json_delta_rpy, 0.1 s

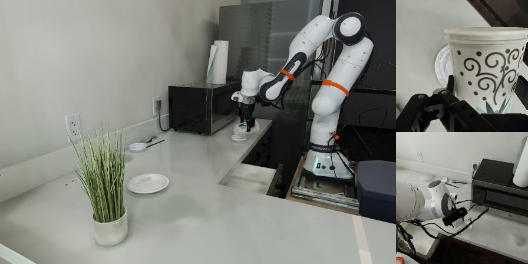R 393 -5 92, 15 -29 -94, -72 62 -31, 73. Camera -31 1297 447, 47 -84 -27, -87 -49 0

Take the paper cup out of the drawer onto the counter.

{"arm": {"position": {"x": 11.2, "y": -25.8, "z": -0.2}, "rotation": {"roll": 0.0, "pitch": -0.1, "yaw": -4.8}, "grip": 0.82}}
